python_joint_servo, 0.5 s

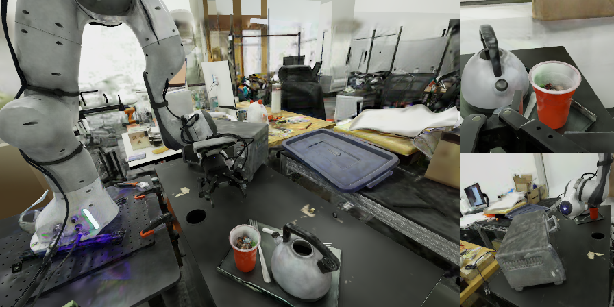R joints -5 24 -1 -141 -81 106 -16, 360 -267 142, -17 -93 -31, -98 18 0, 89. Camera 176 -647 485, 42 80 -42, 86 -50 -8
arm.servo_j([-0.084, 0.414, -0.021, -2.461, -1.412, 1.857, -0.279])
arm.gripper.move(0.089)

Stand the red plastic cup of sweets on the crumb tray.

arm.servo_j([-0.095, 0.401, -0.015, -2.470, -1.420, 1.873, -0.286])
